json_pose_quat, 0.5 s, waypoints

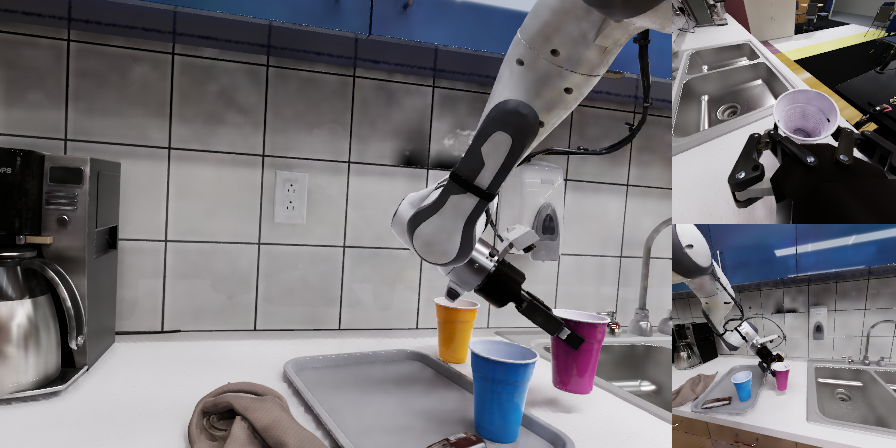R 534 -144 117, -39 -75 -53, -89 46 0, 82. Camera -78 425 316, 96 -26 -5, -25 -97 6
{"arm": {"position": [0.534, -0.144, 0.117], "rotation": [0.411, 0.454, -0.749, 0.252], "gripper": 0.082}}

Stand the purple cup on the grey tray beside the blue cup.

{"arm": {"position": [0.527, -0.138, 0.122], "rotation": [0.415, 0.452, -0.750, 0.247], "gripper": 0.081}}
